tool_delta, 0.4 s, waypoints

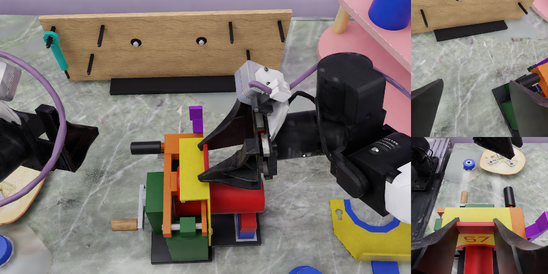R -3 473 246, -99 14 -5, -5 1 100, 44. L -214 502 319, 44 27 86, 89 -26 -37, 87. Camera 706, -1 86 51, 100 1 0

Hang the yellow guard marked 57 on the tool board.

R491502493498499500488 L500500500
